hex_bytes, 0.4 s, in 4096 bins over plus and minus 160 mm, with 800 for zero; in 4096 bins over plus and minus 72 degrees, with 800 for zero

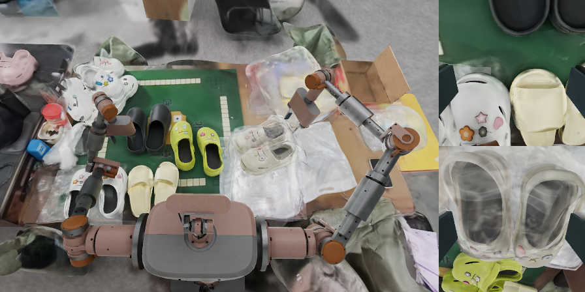R 343 962 663, -19 98 -6, 32 0 -95, 77. L -419 1028 608, 0 100 -2, 100 0 1, 78. Camera 1900, 2 87 49, 100 -2 0

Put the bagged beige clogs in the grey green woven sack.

7F281586F80777C7F1000800800800800800800000
